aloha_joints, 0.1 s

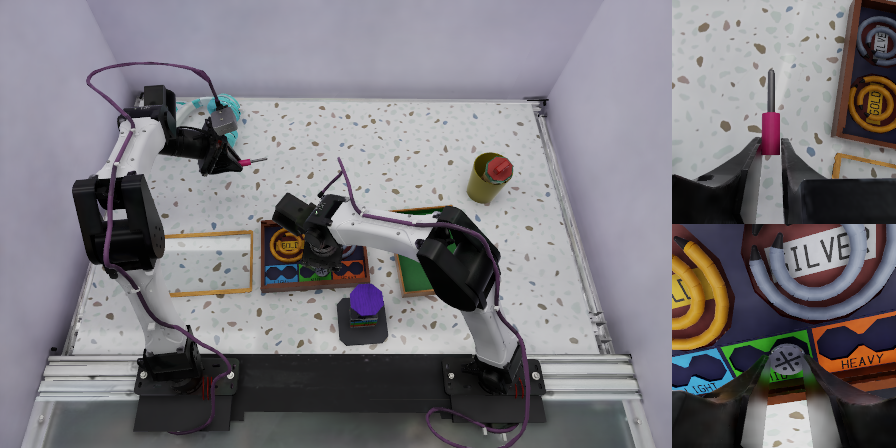R joints 57 120 90 -51 15 66, 234 41 32, 29 -2 -96, -16 -99 -2, 29. L joints 7 114 93 -55 58 72, 429 227 145, 23 -83 -51, -96 -27 2, 14. Camera -170 24 964, 48 -1 -88, 0 -100 1
[0.115, 1.988, 1.628, -0.953, 1.016, 1.255, 0.16, 1.002, 2.099, 1.571, -0.895, 0.266, 1.150, 0.33]

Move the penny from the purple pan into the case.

[0.115, 1.988, 1.628, -0.953, 1.016, 1.255, 0.00, 1.002, 2.099, 1.569, -0.896, 0.279, 1.151, 0.00]
